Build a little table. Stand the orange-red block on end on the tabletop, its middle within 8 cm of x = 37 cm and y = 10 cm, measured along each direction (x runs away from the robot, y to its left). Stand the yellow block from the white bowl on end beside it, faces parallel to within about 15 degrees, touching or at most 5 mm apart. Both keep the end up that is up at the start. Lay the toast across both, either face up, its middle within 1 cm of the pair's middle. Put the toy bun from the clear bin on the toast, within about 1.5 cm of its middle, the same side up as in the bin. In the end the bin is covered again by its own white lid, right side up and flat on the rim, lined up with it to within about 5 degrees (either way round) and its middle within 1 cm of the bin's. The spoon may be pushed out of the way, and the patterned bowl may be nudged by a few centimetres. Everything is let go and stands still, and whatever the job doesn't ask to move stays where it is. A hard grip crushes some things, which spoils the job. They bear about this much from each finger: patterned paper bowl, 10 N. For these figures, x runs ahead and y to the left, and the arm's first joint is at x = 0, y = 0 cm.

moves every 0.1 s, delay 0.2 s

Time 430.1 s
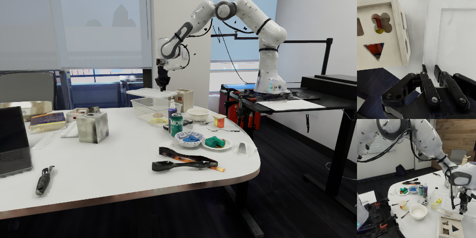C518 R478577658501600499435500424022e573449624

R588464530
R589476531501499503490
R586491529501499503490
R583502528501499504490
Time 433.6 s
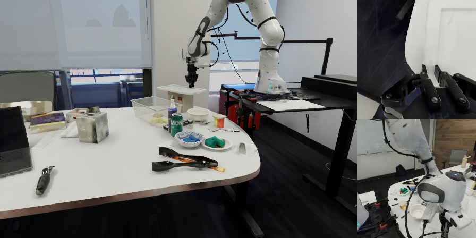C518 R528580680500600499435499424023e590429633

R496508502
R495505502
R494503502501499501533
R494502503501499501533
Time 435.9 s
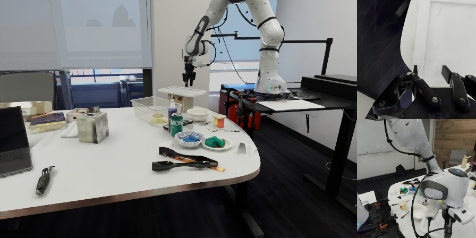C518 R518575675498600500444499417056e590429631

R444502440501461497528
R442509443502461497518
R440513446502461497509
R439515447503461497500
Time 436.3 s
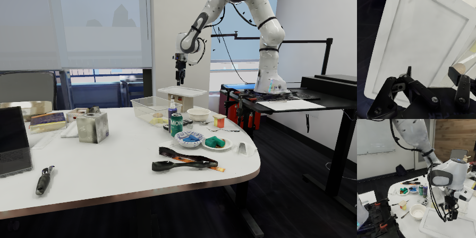C518 R499573652497600498483498401088e586432626

R437516448503461497500
R436515448503461497500
R440514453503464498500
R444513458503467498500
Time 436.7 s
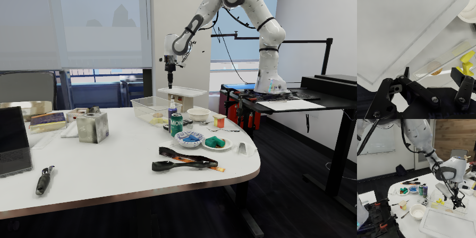C518 R483575636498600498517498401088e579440623

R457512471503474498500
R467510481503481498500
R480507493503488498500
R489504499504493498500
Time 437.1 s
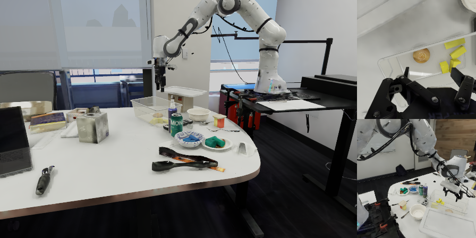C518 R469578623498600497544498410088e572450621

R496502502504495498500
R499501502504497498500
R501500502503497498500
R501500502503497497500
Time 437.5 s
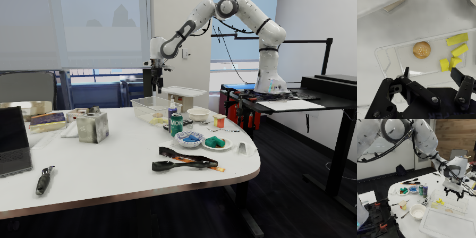C518 R467579623498600497547498412088e570453620

R501500501503498498500
hold
hold
R501501502
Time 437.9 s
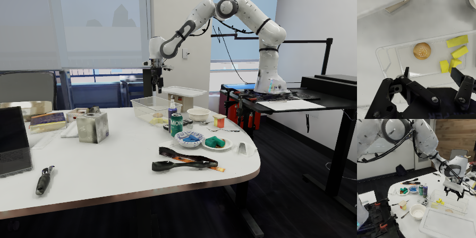C518 R467579623500600499549499413088e570453620

R501501503
R500500502
hold
hold
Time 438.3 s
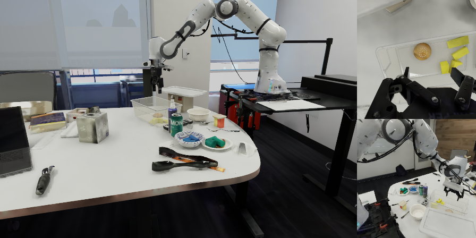C518 R467579623500600500549500413088e570453620

hold
hold
hold
hold
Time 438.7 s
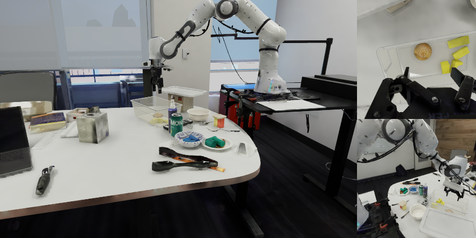C518 R467579623500600500549500413088e569454620

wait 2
R501508500
R501517500
R500539500
R499557500
R496572500
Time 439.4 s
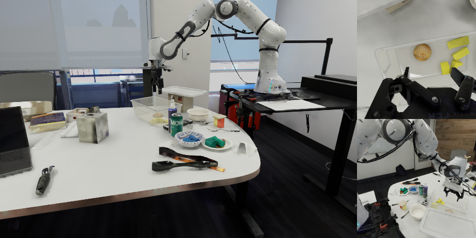C518 R468582623502600500548499413088e568456619

R493580501
R491571501500499503500
R489559501500499504500
R487544501500499504500
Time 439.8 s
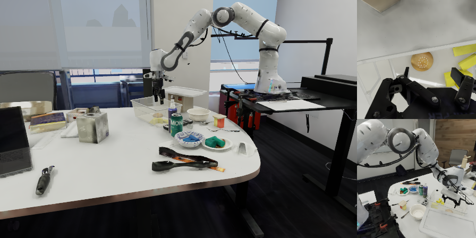C518 R470603623504600500549498413088e564467619

R486534502500500504500
R487526502500500504500
R488522502500500504500
R489515501499500504500
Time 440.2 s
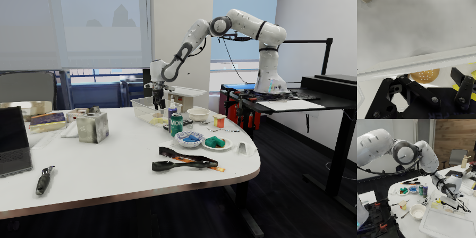C518 R470615623504600500549498413088e562478619

R490509501499500504500
R491505501499500504500
R492502501499500503500
R493501501499500503500
